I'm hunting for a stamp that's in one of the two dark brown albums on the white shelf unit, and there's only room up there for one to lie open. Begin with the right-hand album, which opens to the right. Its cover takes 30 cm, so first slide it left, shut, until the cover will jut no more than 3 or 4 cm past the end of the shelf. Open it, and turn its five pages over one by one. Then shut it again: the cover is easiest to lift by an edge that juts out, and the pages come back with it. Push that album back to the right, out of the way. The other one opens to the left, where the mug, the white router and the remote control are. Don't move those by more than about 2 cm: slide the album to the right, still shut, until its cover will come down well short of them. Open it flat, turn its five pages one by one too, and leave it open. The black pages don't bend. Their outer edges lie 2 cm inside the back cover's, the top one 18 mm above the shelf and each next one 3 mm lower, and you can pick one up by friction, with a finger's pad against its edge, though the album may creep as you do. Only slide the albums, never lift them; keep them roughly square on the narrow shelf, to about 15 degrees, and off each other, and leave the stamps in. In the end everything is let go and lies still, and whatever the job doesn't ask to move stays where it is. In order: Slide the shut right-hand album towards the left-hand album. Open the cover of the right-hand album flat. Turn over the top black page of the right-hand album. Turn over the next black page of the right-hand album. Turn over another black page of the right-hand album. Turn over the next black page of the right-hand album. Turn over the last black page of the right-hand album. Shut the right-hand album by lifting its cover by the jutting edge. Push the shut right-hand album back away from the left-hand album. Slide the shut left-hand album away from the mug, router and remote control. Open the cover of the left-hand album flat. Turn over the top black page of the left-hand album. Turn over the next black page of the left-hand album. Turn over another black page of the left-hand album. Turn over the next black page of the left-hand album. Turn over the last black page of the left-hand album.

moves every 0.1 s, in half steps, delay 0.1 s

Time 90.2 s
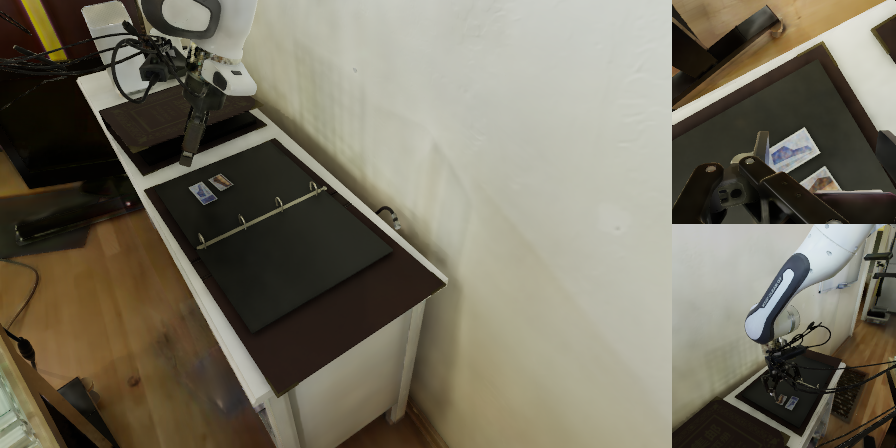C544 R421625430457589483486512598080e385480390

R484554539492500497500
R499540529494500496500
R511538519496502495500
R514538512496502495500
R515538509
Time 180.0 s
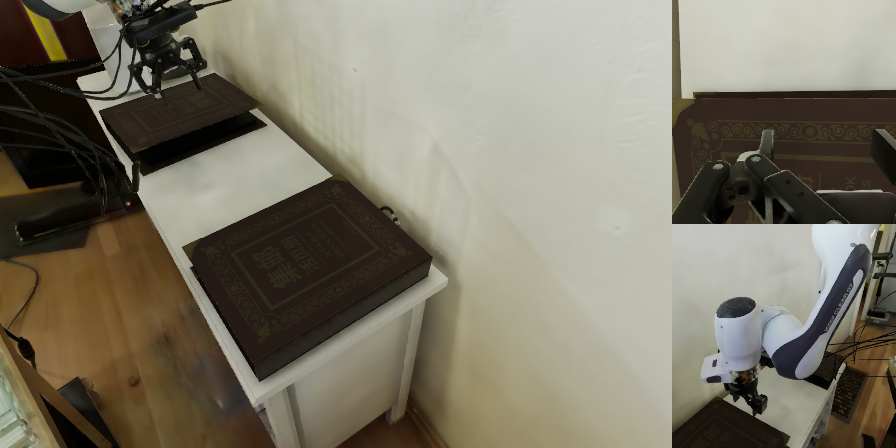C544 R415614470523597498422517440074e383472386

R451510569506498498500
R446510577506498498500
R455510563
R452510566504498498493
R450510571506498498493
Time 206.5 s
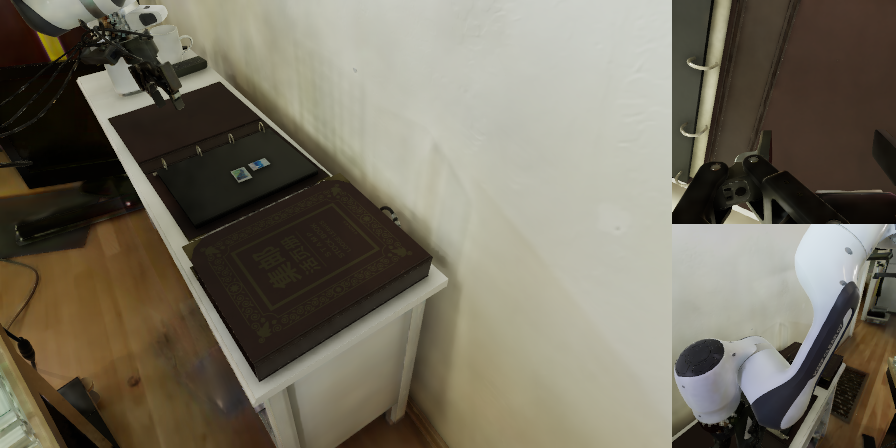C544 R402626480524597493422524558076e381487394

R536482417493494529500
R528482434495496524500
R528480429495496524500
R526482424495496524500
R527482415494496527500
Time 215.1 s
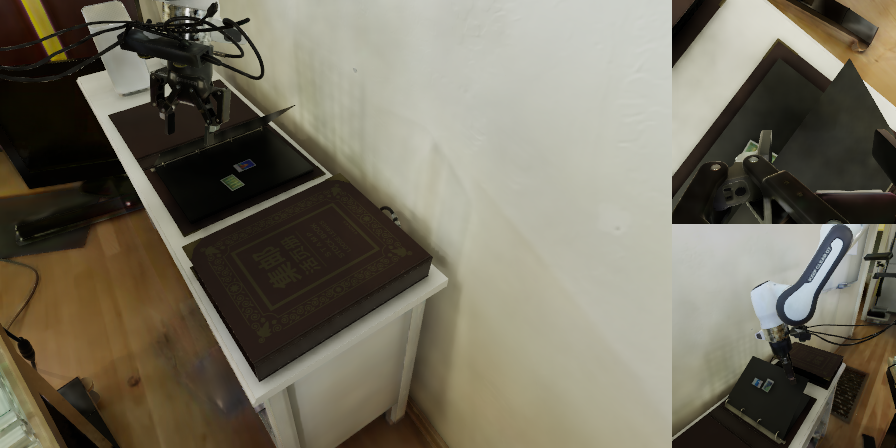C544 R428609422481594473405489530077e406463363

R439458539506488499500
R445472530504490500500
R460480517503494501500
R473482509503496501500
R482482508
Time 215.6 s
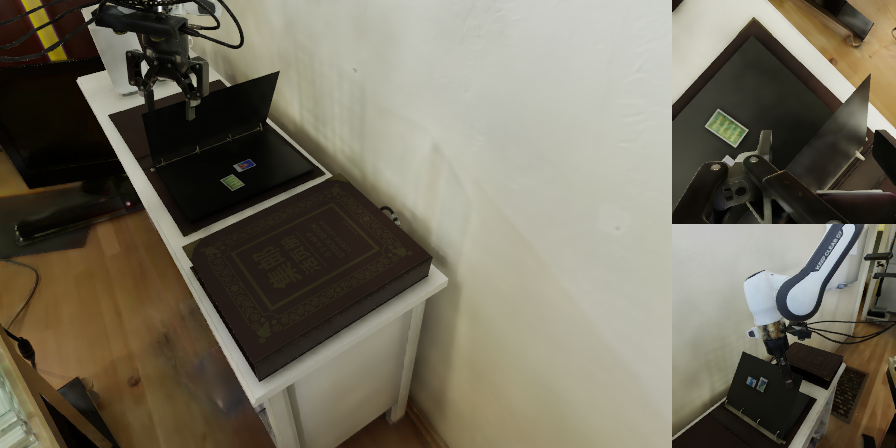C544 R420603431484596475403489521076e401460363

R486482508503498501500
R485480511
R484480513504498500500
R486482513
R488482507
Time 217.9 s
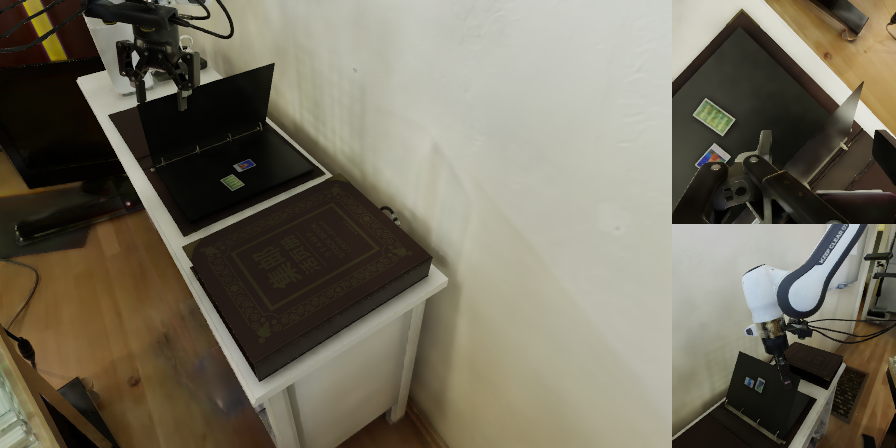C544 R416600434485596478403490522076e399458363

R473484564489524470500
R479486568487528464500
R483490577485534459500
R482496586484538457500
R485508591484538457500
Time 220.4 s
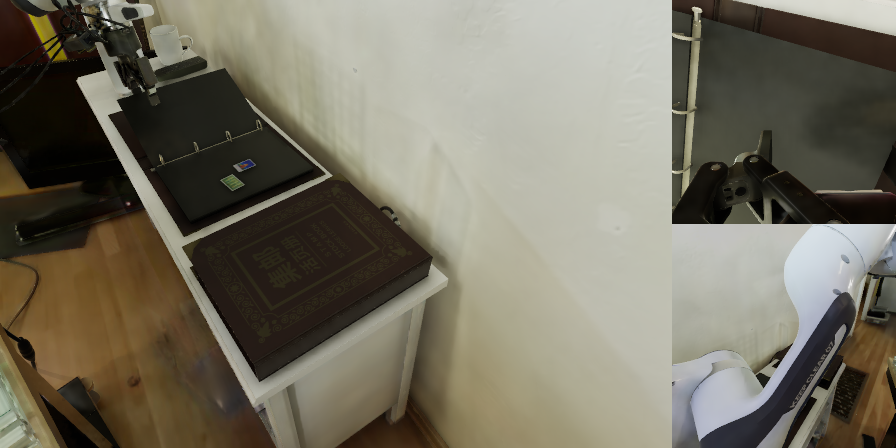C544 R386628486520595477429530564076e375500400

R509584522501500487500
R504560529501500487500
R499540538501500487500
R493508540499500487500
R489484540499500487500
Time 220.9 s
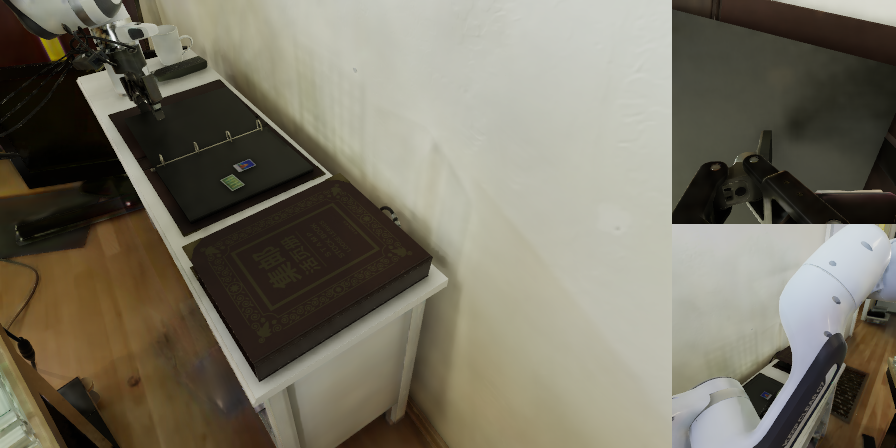C544 R384638490520596479429529565076e373511402

R499444518497500488500
R509414496498500490500
R534426462494496502500
R553444431490492513500
R566466411488490523500
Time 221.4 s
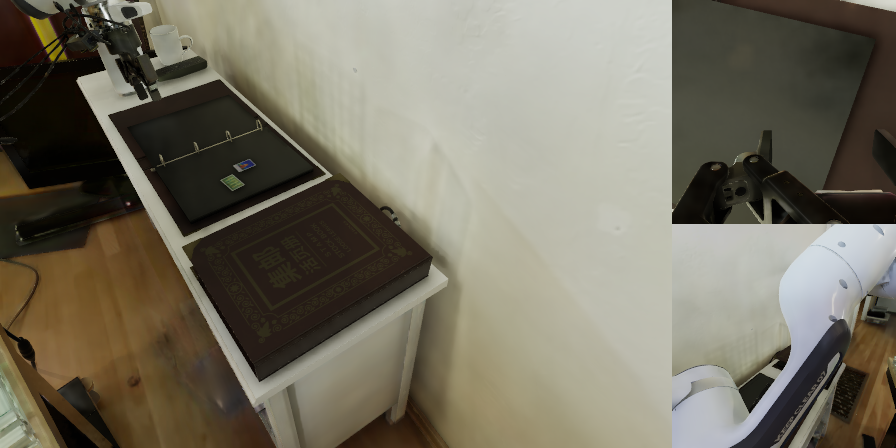C544 R385627495522596481429529564076e373508401

R569486401490490528500
R564496401493490529500
R558500401495490528500
R531502426495492519500
R527500425496492517500
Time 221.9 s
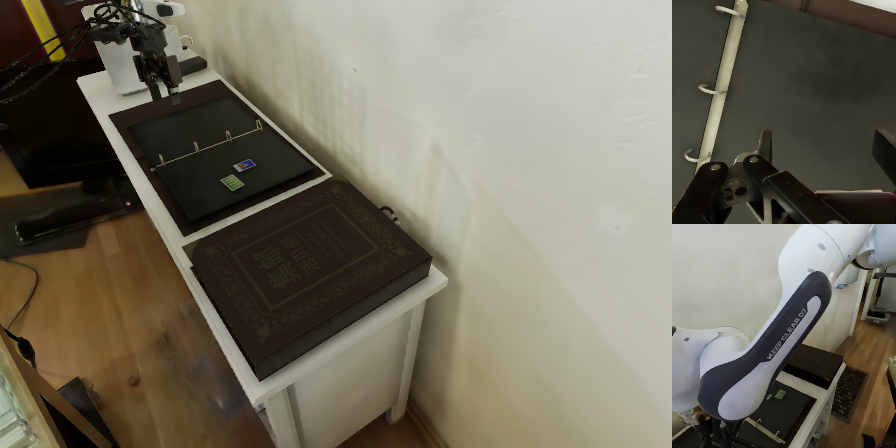C544 R400624481506597477422519559076e386495396

R524502424497492514500
R531502415498492516500
R528502427498494512500
R532500421497494514500
R532500417497494514500
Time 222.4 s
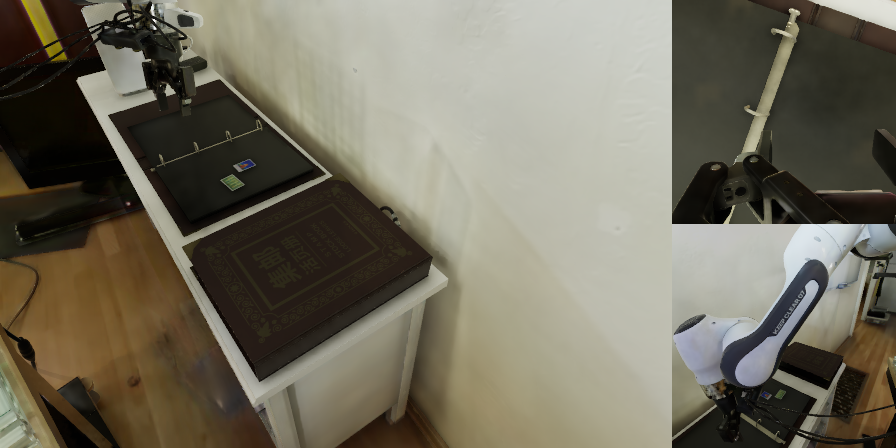C544 R407624469497597475418512556076e395489390

R536500411498492516500
R529500425499494513500
R530500422499494513500
R529502420499494513500
R530502413498494516500
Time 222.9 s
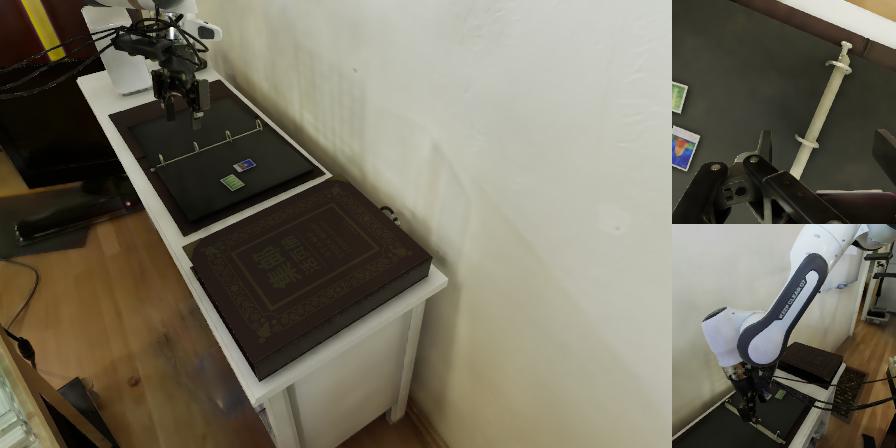C544 R415624455488596473415504553076e402484384

R524502429498496512500
R527502425499496513500
R528502423499494513500
R531502415498492516500
R525500431499494513500
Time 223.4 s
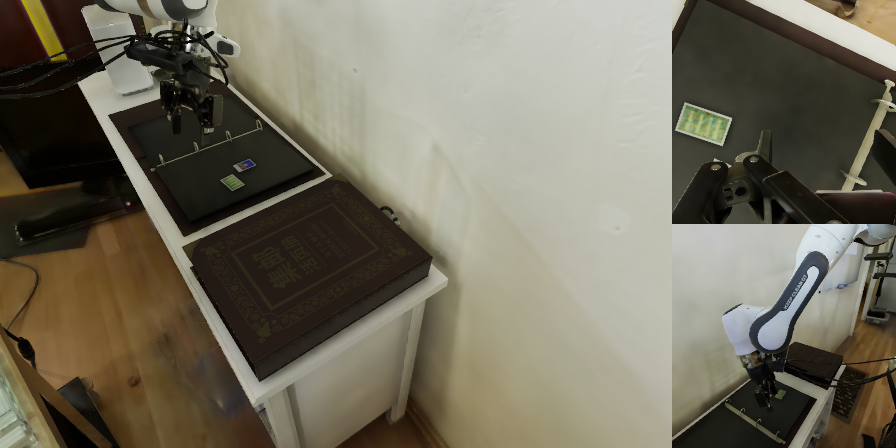C544 R421624442480594471413496550076e408481377

R528500429497494514500
R529500425496494517500
R531500419495494519500
R535508415494494518500
R539516414495496513500
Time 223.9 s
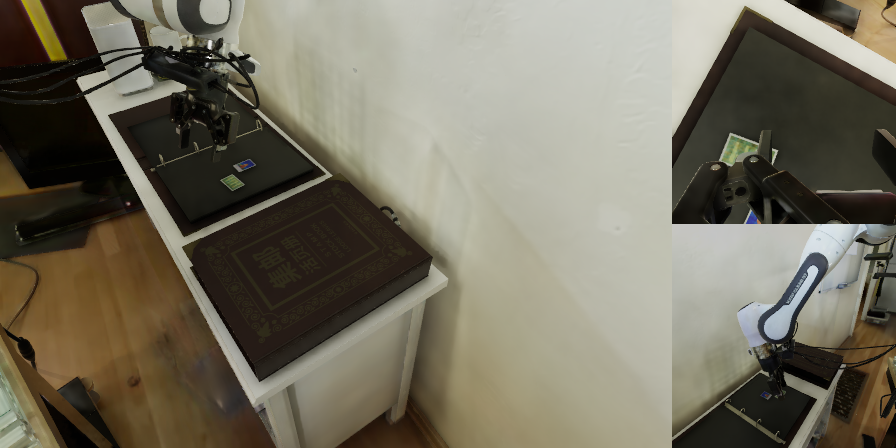C544 R429625429471591470412488547076e414480371

R536520421496496511500
R528536434496498506500
R523546447494498502500
R518554460
R514556472
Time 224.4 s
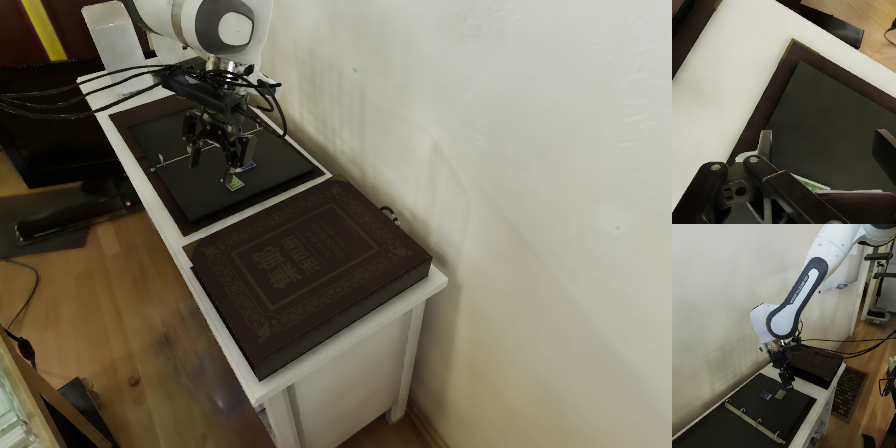C544 R435628416466589469413483546076e419480366

R514550481
R513548490
R514544496
R513542501
R512542503
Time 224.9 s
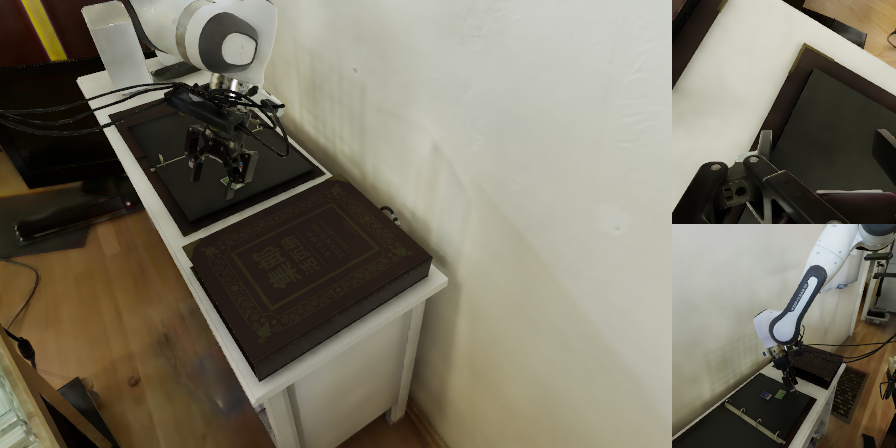C544 R435634413465588469413482547076e421484367

R515542504498496496500
R515542504498496494500
R514540503498496494500
R514534503498496494500
R513530501498496494500
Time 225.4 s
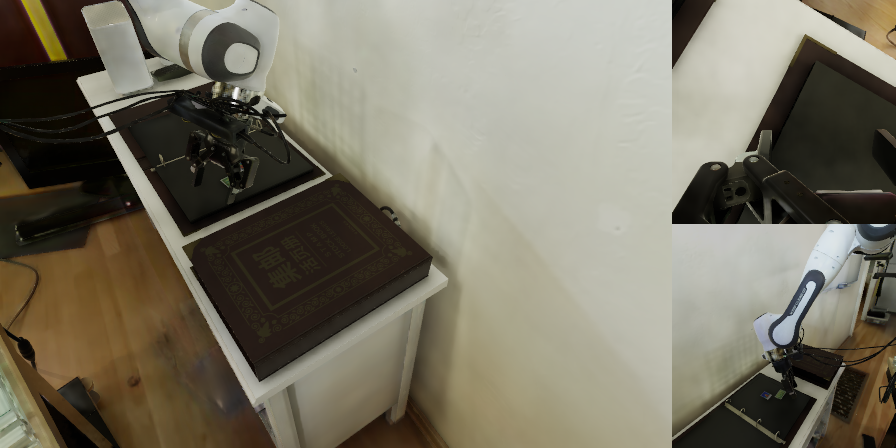C544 R435637413464588469414481547076e422486367

R515526500498496494500
R515524500498496494500
R515522500497496493500
R514522498497496493500
R513520499498496494500
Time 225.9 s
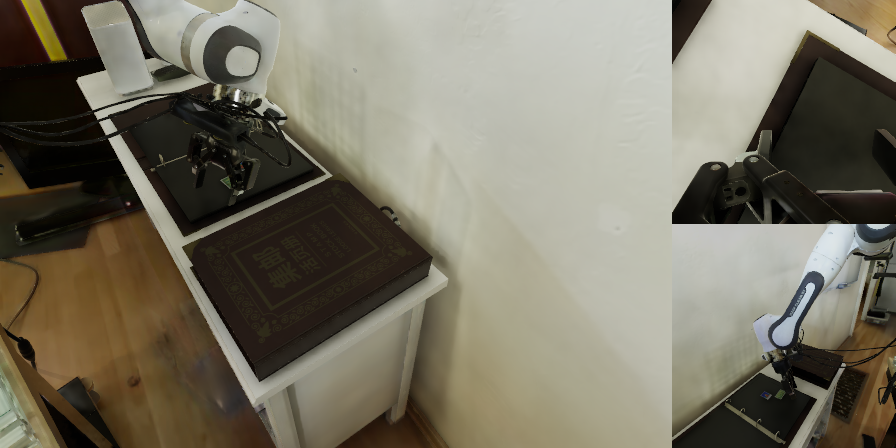C544 R436638414465588469413481546076e422487368

R506516499
R504508500
hold
hold
R502496499
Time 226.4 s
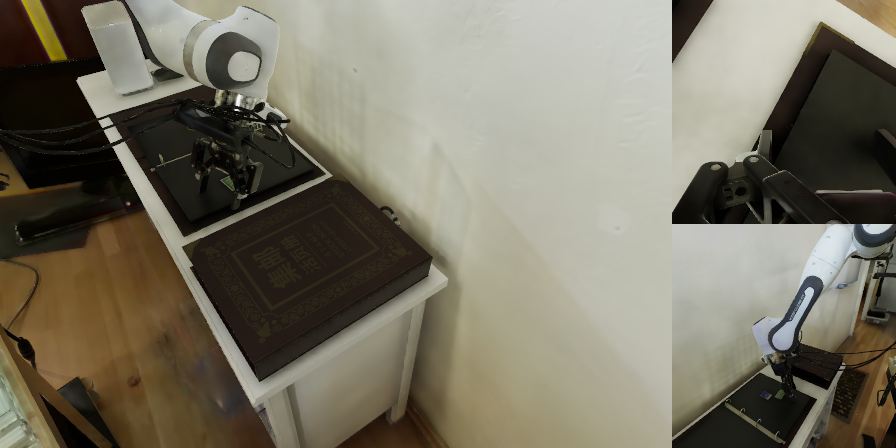C544 R437641414467589468412483545076e422489369

R499496498
R497496499
R497496499
R497496499
R497496499
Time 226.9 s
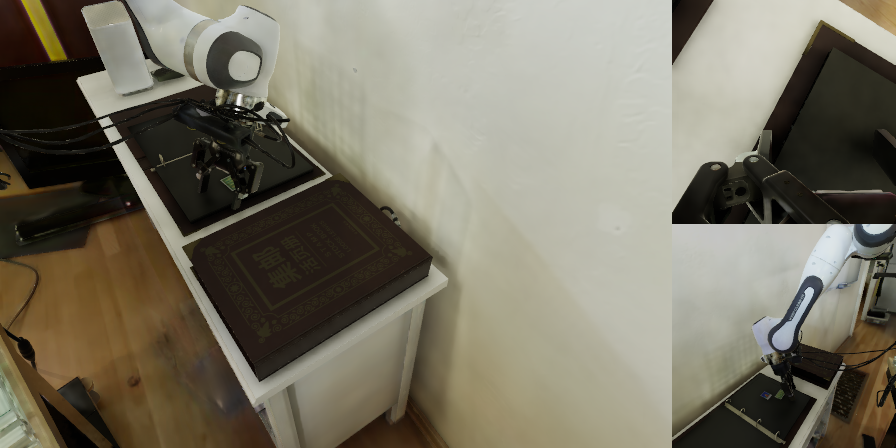C544 R437641414467589468412484545076e422489369

R497496499
R497496499
R497496499
R497496499
R497496499
R497496499
R497496499
R497496499
R497500499
R496504500
R492504506500498500500
R486504513
R484504518501496502500
R483504520
R483504520
R483504522
R484502518
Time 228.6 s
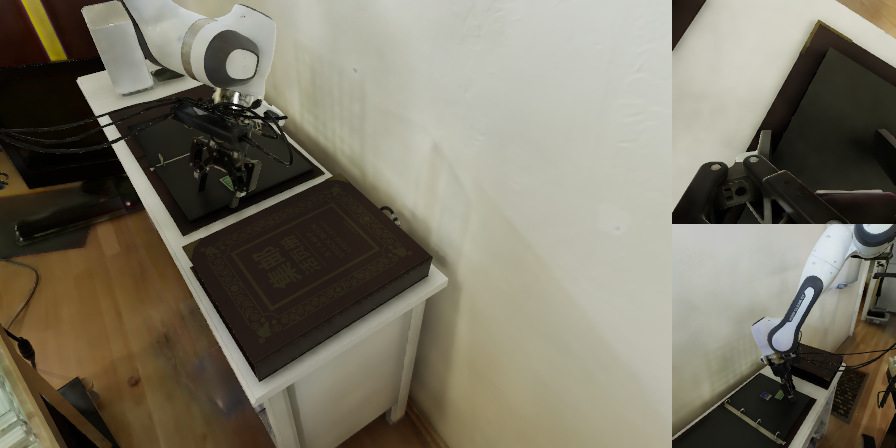C544 R436641415468589467412484544077e421489370

R483500516
R484498513502498504500
R481494512
R481490511
R480488509
R480484509501496502500
R480480509
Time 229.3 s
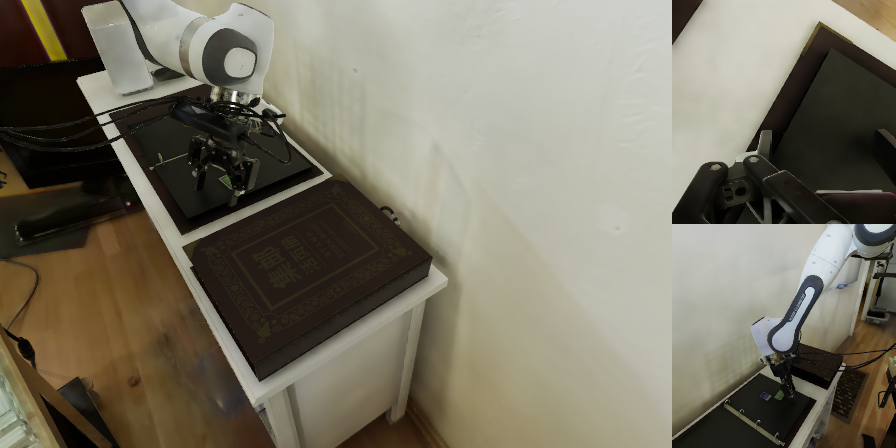C544 R435640415468589467411484544077e421489370

R480478509
R480476509503498501500
R478472509
R478470509503496501500
R478468509
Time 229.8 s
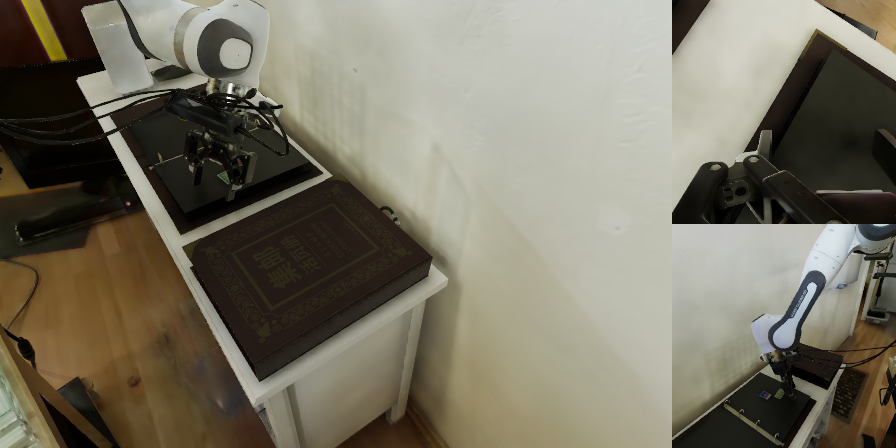C544 R434637415469589467411484542076e420486369

R476466510
R476464510503496501500
R474462511
R473456514504496500500
R473454514504494500500
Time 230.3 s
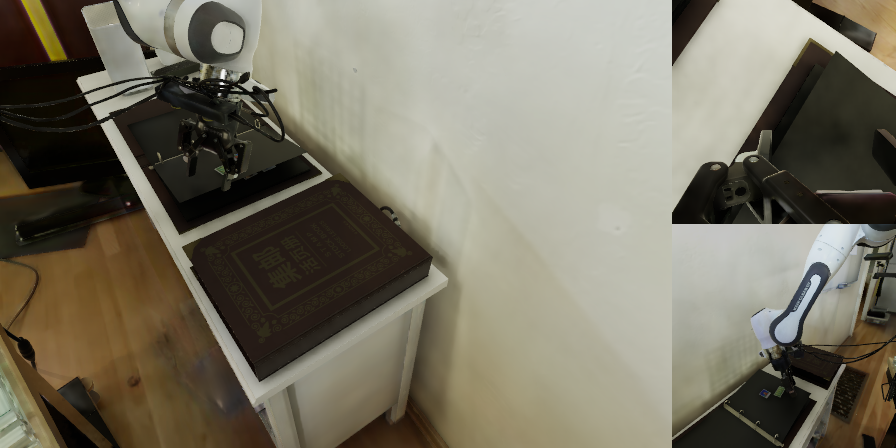C544 R433631416471590468410485540077e417480368

R472448516504494500500
R470446517506494499500
R469442520506492498500
R468438522506492498500
R463436527507490497500
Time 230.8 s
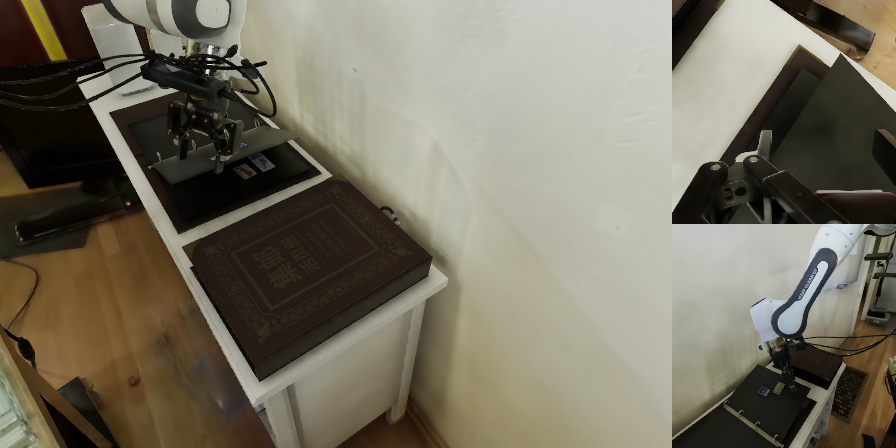C544 R431622418474592469408486537077e413473366

R461436532507490497500
R457434538509488496500
R455434541509486496500
R451438549509486496500
R447440553509486496500
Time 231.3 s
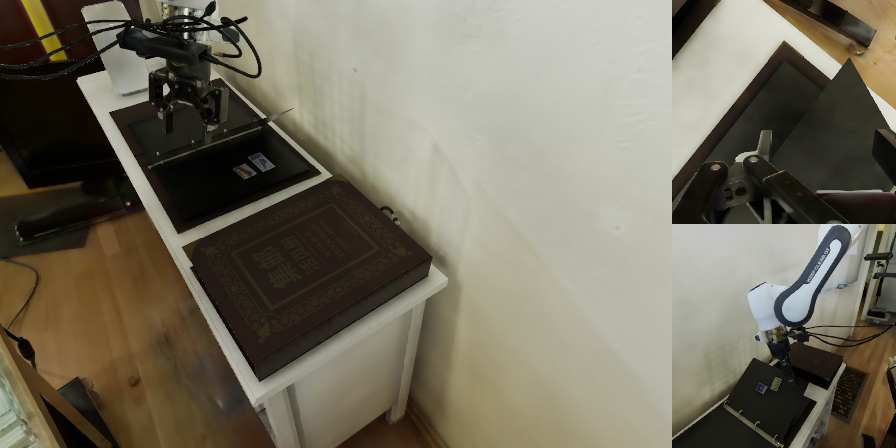C544 R427609423480594472405489530077e407464363

R449454553508486499500
R452468546509488501500
R458482540505492502500
R470490530506494504500
R481492526506496504500
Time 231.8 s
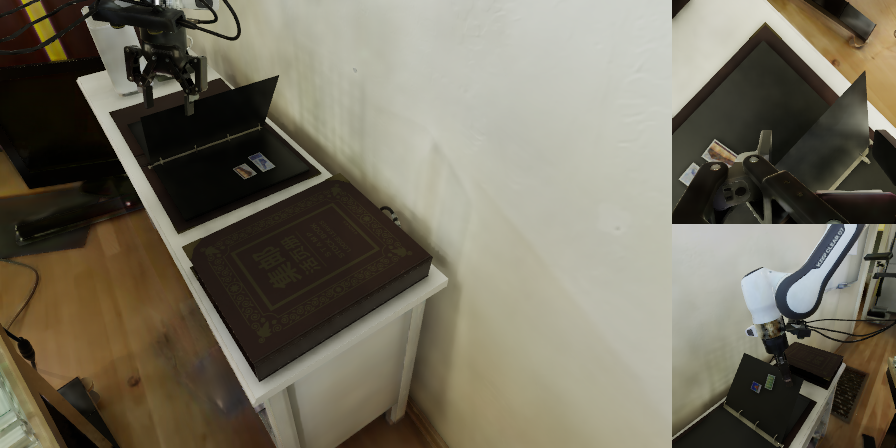C544 R420601431486596474403491521076e401459363

R487492525505498502500
R489492526505498502500
R490492528505498502500
R489492531506498504500
R493494529506498504500
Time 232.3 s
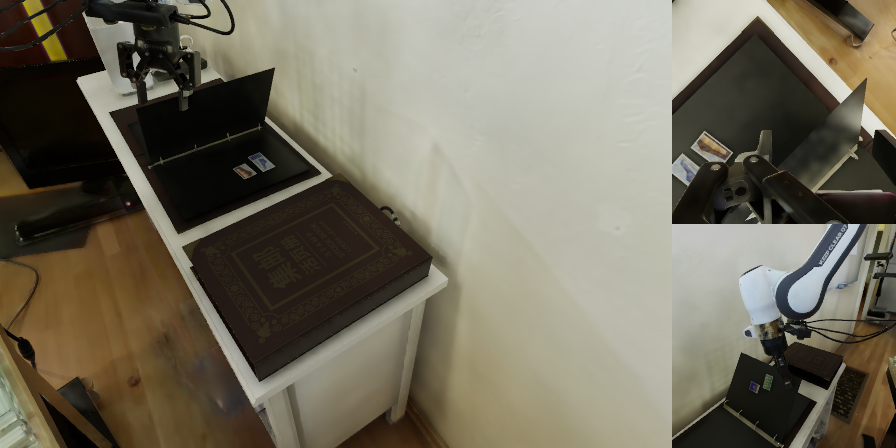C544 R417600434486596475402491519076e400459363

R496494526506500504500
R498496520
R500498520
R499498518
R499498518
R499498518
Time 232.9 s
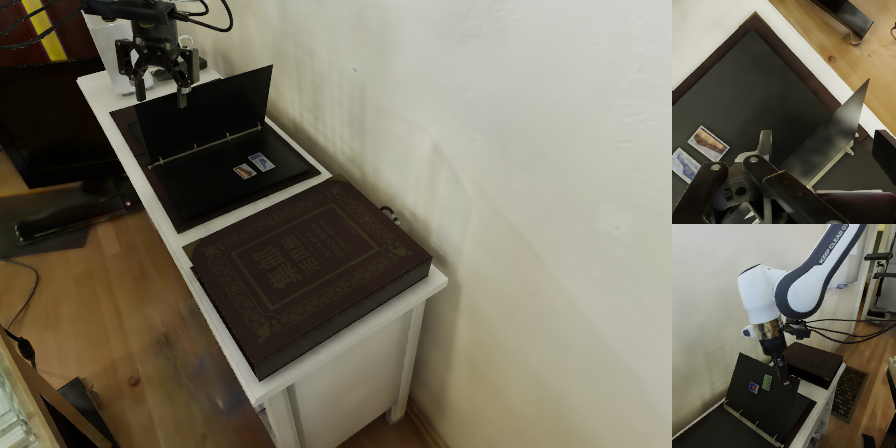C544 R416599435486596476402491518076e399459364

R499500513
R499502509
R500504504
R500506500
R500506500
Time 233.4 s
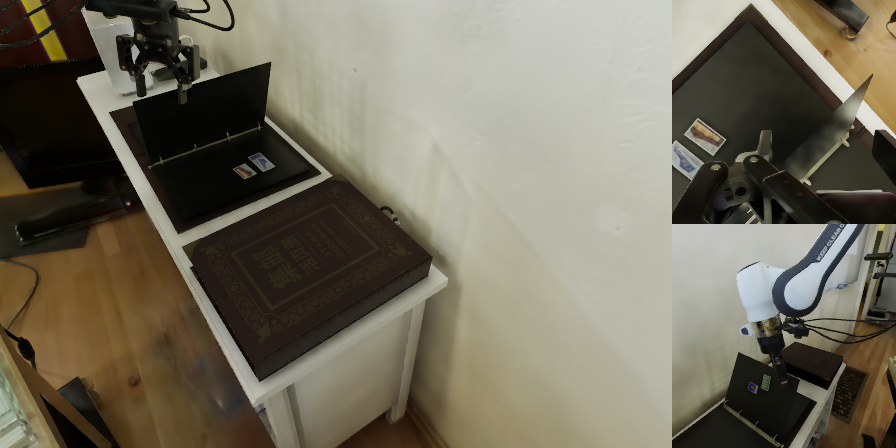C544 R416599437485596478402489518076e399459364

R500506500
R500506500
hold
hold
hold
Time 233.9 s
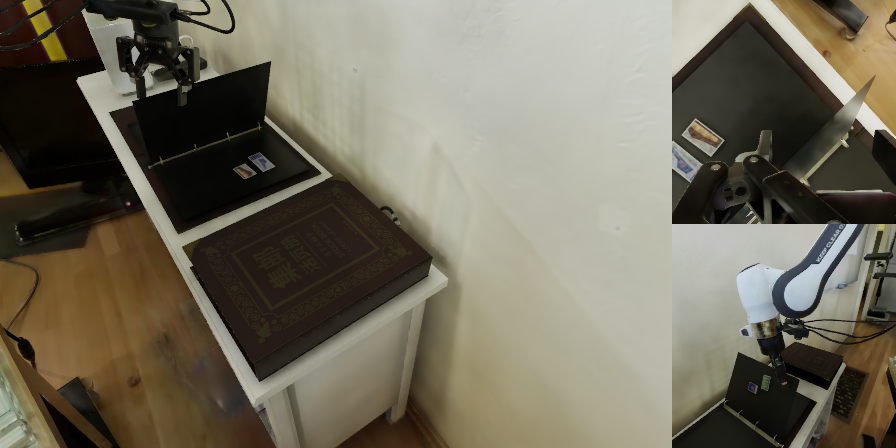C544 R416599437485596477402489518076e399459364

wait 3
R489492524495512489500
R477484547492522477500
R465482570490532467500
R461482576486536462500
R464486574483538460500
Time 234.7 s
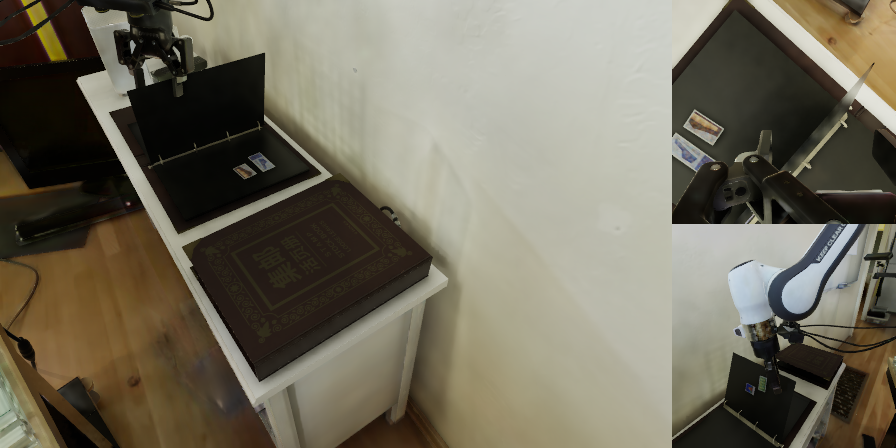C544 R412598445491597478404497528076e396460368

R472492571483540460500
R482500571483542460500
R489504570485542459500
R492512573484542457500
R493516575484542457500
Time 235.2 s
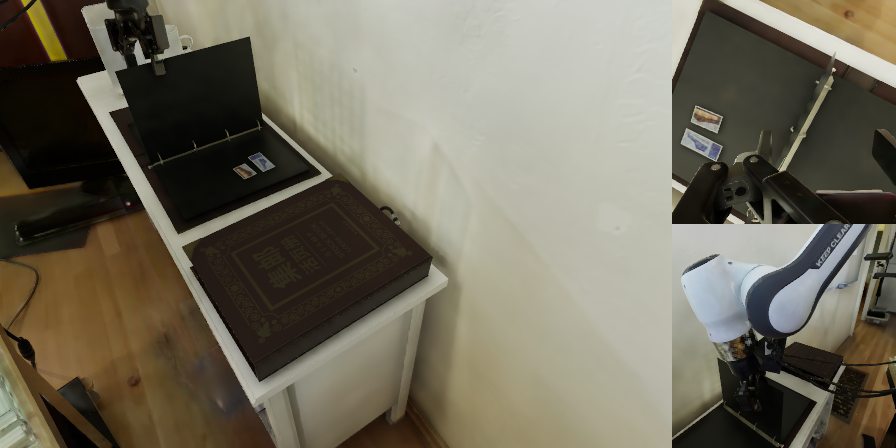C544 R403596459506596472416520550076e387466379

R487524577488536462500
R482532580491530465500
R492528558495520474500
R492540551499512478500
R492550547504504483500
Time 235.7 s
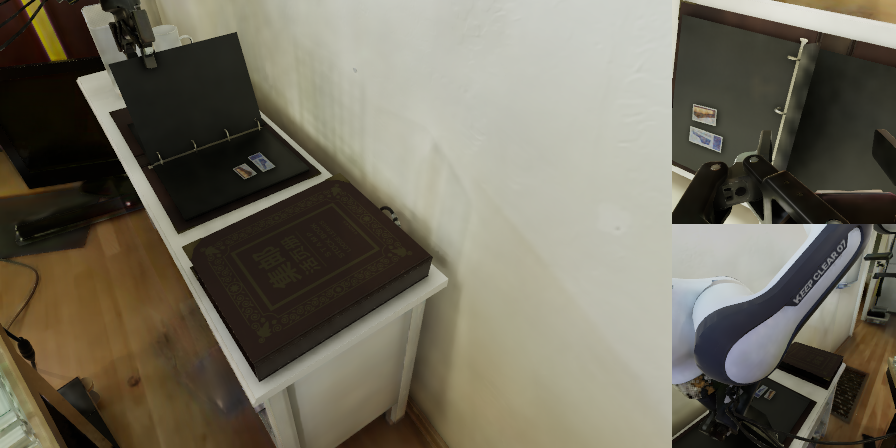C544 R396600473518593467430536562076e379479391

R488558549506500484500
R492548538505500487500
R491558539509500490500
R489566541511500491500
R487574545513498490500
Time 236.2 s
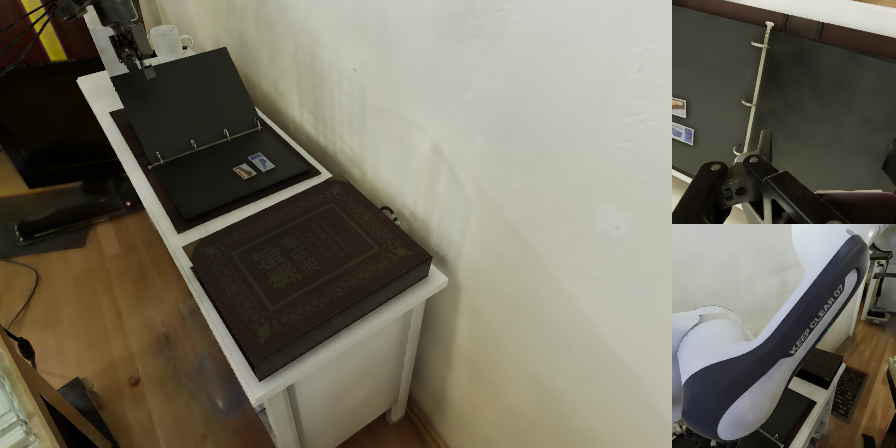C544 R391610481522593471431536563076e375489396

R493560535509500492500
R494566531509500492500
R496572532512498493500
R498574531512498493500
R501584523508500492500
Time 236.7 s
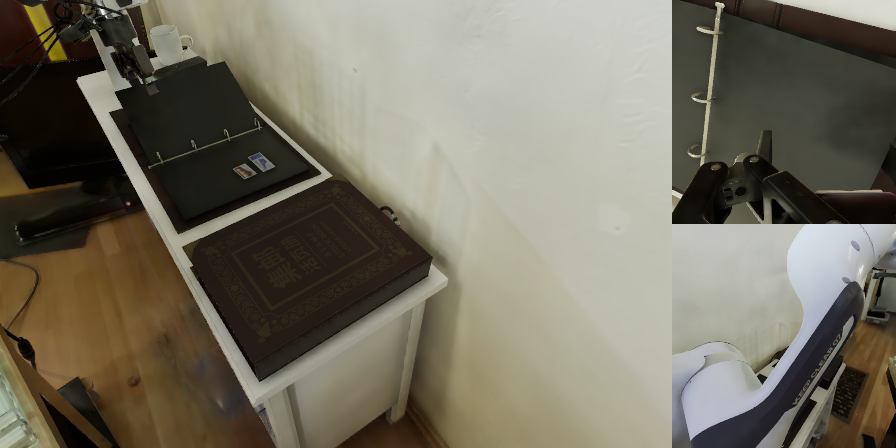C544 R386622488524595478430532564076e373497399

R505592517504502494500
R511568511501504493500
R512558508499504494500
R512546508499504494500
R506530519499504494500
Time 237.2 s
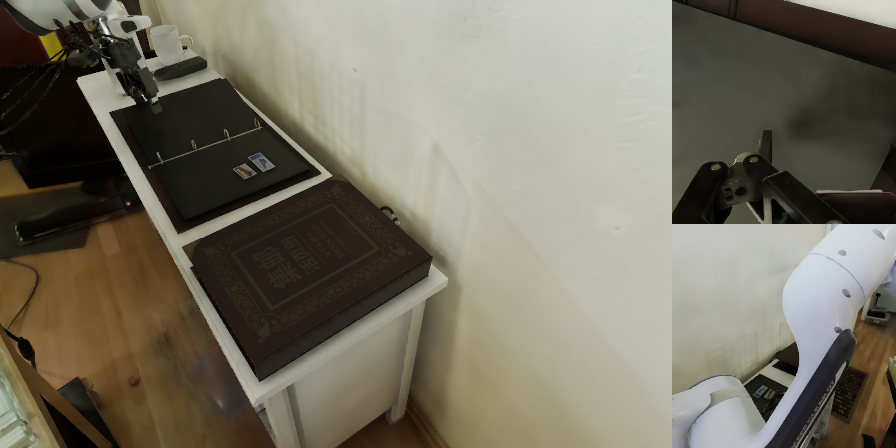C544 R384635491524595481429531564076e371508402

R499518529499504494500
R494492533498504494500
R493472529497504493500
R503434507496504495500
R516404487495504498500
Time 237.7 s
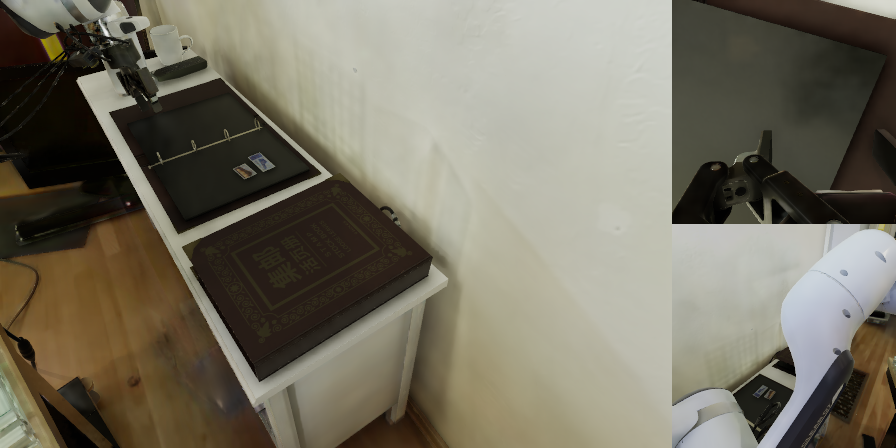C544 R381636497526595483430530564076e369514402

R543416453492502508500
R564436425489498520500
R574460403486496528500
R576480393486494534500
R569488392489492535500
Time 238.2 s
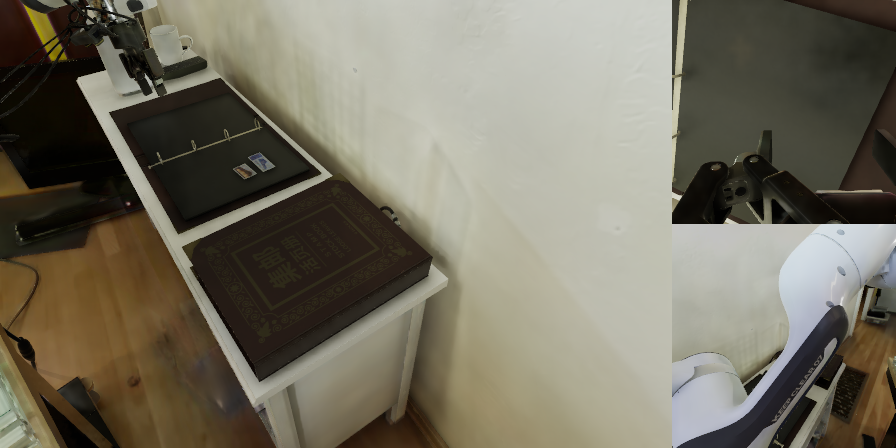C544 R390625494520596482427528562076e374504401

R559490394491492534500
R532486417493494525500
R524484418496496521500
R522482414496496521500
R529484405496494521500
